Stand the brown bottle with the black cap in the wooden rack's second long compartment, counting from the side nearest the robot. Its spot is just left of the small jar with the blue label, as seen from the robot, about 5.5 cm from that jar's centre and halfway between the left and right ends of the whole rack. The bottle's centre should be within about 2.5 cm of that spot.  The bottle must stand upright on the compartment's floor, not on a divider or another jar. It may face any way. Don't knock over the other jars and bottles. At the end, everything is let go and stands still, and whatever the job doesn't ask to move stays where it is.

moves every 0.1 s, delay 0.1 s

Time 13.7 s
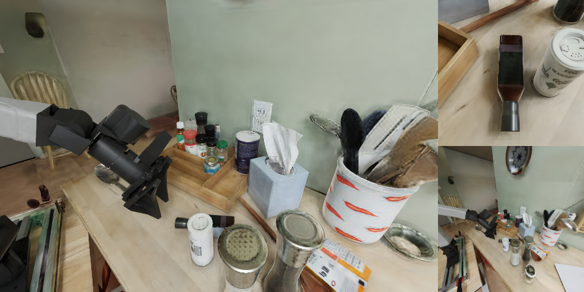C529 R465587329567574493492498400049

R533519501501499497500
R530516502502498497500
R527512502502498496500
R523505502502498495500
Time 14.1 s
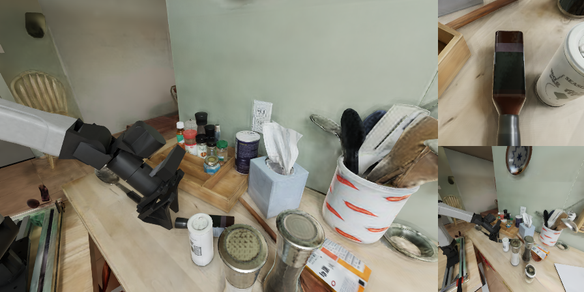C529 R471595329566575493491498400049

R522503502502498495500
R520504502501498496500
R519506501
R518506501
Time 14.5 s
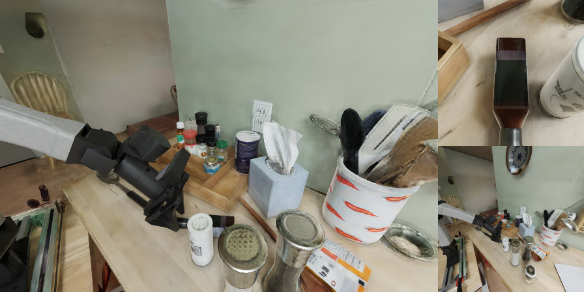C529 R474597329568573493491499400049

R518505501
R519504501501499497500
R518502501501499497500
R517499501501499497500
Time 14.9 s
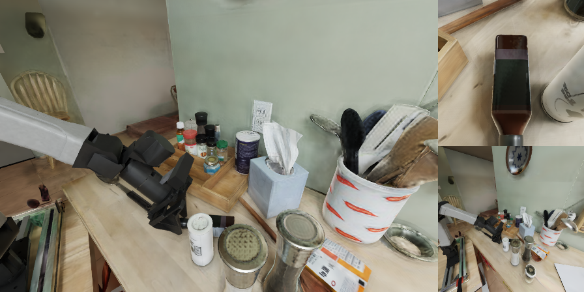C529 R475600329567574493491498400049

R516496501501499497500
R516494501502499496500
R516494501502499496500
R515494501502499496500
